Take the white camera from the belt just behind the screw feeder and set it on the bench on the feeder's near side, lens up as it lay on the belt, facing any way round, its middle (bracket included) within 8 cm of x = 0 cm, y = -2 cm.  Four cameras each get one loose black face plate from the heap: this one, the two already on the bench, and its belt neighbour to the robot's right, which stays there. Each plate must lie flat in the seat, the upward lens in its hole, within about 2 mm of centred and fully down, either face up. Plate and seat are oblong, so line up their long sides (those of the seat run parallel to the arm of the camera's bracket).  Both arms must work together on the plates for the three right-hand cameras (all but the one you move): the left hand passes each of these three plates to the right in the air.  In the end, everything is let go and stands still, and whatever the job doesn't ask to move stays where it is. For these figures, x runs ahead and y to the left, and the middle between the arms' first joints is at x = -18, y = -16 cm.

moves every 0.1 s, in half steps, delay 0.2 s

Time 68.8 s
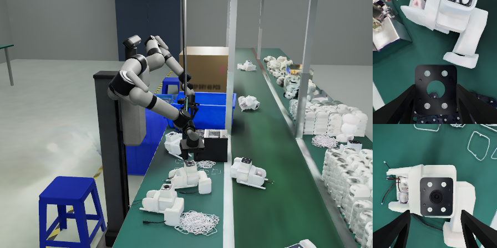C520 R503684635492594532598501522058e437583599 L500676752491593463418514555044e447571804

L457494452502520496500
L456494450502520496500e484510502
L457510454502518496500e488522503
L471516453501516492500
L475518456499514494500
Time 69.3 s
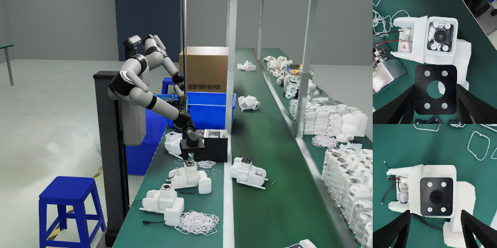C520 R503684635492594532598501522058e437583599 L486676740486593466428514567044e445570804

L476512468498510498500
L484520480
L488526485
L488526481
L488522485
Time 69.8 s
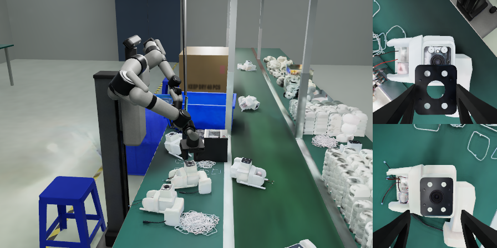C520 R503684635492594532598501522058e437583599 L481680734487594468432515572044e446575804

L489520487
L495512490
L495512492
L497512494
L495512492e509502489
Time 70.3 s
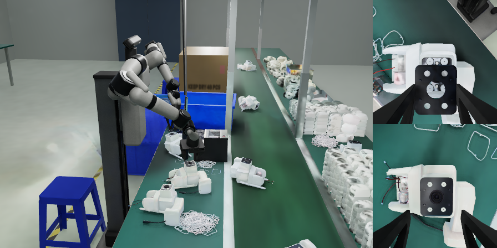C520 R503684635492594532598501522058e437583599 L479684732487594468432515572044e448579805

L495510492e511498489
L515504492499502494500
L525500489499502490500
L505504491
L502502496
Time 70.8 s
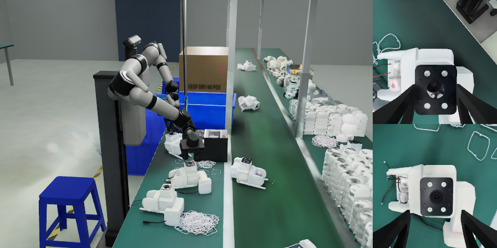C520 R503684635492594532598501522058e437583599 L477686731487594468432515572044e449579804

hold
hold
hold
hold
hold
hold
